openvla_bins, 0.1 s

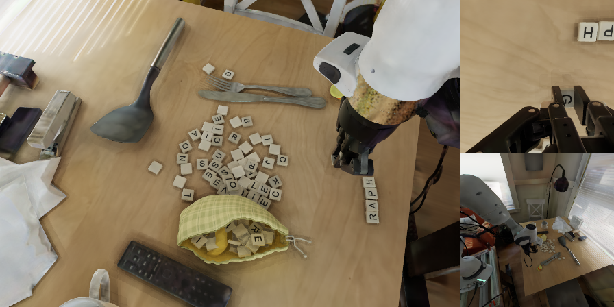R 183 6 549, 0 45 89, -3 89 -45, 17. Camera 539, -1 -45 -89

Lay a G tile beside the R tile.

130 131 126 128 135 141 1
